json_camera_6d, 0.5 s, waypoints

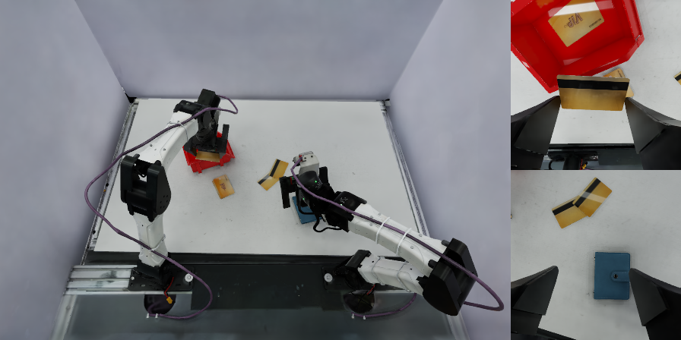R 142 65 910, -20 -32 93, 96 -23 13, 95. L -165 -60 989, 0 24 97, 100 9 -2, 85. Camera 946, 0 -51 -86
{"right": {"position": [0.142, 0.065, 0.910], "rotation": [-0.173, -0.919, -0.355, 0.965, -0.230, 0.127], "gripper": 0.095}, "left": {"position": [-0.165, -0.060, 0.989], "rotation": [0.089, -0.968, 0.236, 0.996, 0.087, -0.020], "gripper": 0.085}}

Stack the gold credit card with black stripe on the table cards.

{"right": {"position": [0.142, 0.066, 0.910], "rotation": [-0.173, -0.919, -0.355, 0.965, -0.231, 0.127], "gripper": 0.095}, "left": {"position": [-0.127, 0.010, 0.980], "rotation": [0.764, -0.643, 0.051, 0.603, 0.683, -0.413], "gripper": 0.079}}
